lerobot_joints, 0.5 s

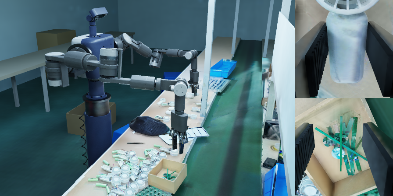R joints 0 74 -9 -30 99 86 -41, 653 -381 149, 0 1 -100, 82 -58 -1, 40. L joints -125 -39 126 -86 -57 91 118, 524 651 78, 5 2 -100, -69 73 -2, 29. Camera 948 -1613 872, -32 88 -34, 94 34 0
{"right_j1.pos": 0.4, "right_j2.pos": 73.7, "right_j3.pos": -9.2, "right_j4.pos": -30.0, "right_j5.pos": 98.7, "right_j6.pos": 86.1, "right_j7.pos": -41.3, "right_grip.pos": 54, "left_j1.pos": -125.1, "left_j2.pos": -39.0, "left_j3.pos": 126.0, "left_j4.pos": -86.0, "left_j5.pos": -56.6, "left_j6.pos": 90.5, "left_j7.pos": 118.3, "left_grip.pos": 39}

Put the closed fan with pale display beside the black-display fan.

{"right_j1.pos": 0.5, "right_j2.pos": 73.8, "right_j3.pos": -9.1, "right_j4.pos": -30.1, "right_j5.pos": 98.7, "right_j6.pos": 86.0, "right_j7.pos": -41.2, "right_grip.pos": 56, "left_j1.pos": -118.2, "left_j2.pos": -45.4, "left_j3.pos": 117.8, "left_j4.pos": -100.5, "left_j5.pos": -51.8, "left_j6.pos": 104.0, "left_j7.pos": 54.2, "left_grip.pos": 24}
